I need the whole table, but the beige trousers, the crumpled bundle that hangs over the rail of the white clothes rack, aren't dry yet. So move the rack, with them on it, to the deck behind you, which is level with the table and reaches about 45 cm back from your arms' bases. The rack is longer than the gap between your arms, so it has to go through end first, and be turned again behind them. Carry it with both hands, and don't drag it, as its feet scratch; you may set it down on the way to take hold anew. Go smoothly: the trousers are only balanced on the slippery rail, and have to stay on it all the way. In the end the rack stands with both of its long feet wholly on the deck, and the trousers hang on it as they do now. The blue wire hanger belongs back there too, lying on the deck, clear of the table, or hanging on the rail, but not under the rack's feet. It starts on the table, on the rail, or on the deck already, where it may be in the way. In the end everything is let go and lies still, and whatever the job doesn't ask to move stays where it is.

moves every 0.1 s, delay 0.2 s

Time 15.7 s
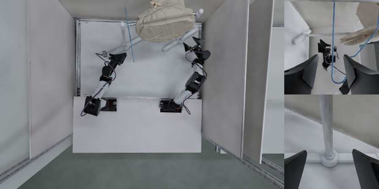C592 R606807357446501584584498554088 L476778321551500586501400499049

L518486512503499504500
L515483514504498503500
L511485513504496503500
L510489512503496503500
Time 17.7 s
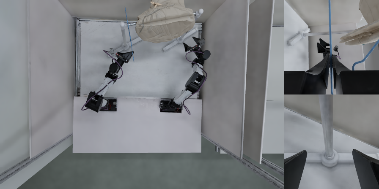C592 R606807357446501584584498554088 L490776325553499585505400496004

hold
hold
hold
hold
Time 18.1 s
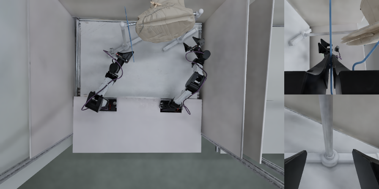C592 R606807357446501584584498554088 L490777325553500585506400497003

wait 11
L500493498
L500487497
L501480495
L501474493
L503475488
L503479483
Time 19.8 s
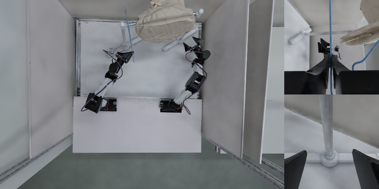C592 R606807357446501584584498554088 L490774324553502585506400498003

L504488479
L504494477
L502502476
L501511475
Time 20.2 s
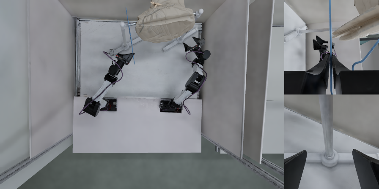C592 R606807357446501584584498554088 L492766319554499584505400496003

L500521475497498502498
L501525477497498502498
L502528476498498502498
L503531476498497502498
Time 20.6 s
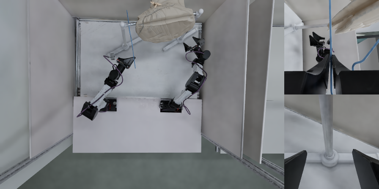C592 R606807357446501584584498554088 L493764310555498584504400494003

L504533471499497502498
L504531468501497501498
L503529467502497500498
L501527467503496499498
